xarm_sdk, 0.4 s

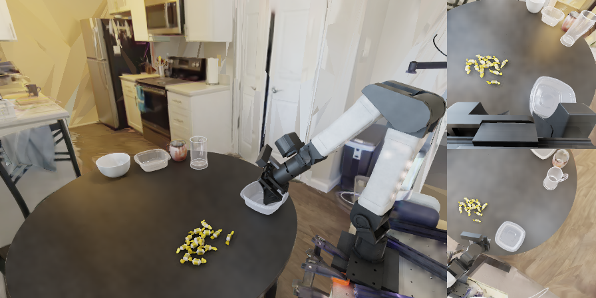R 308 -83 132, 68 6 -73, 23 -96 13, 52. Camera 52 578 625, 51 -76 -41, -83 -56 0
arm.set_servo_cartesian([308.2, -82.6, 131.7, 170.1, -42.0, 20.1])
arm.set_gripper_position(598)

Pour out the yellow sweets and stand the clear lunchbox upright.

arm.set_servo_cartesian([294.3, -72.8, 143.0, 174.2, -44.6, 21.4])
arm.set_gripper_position(596)
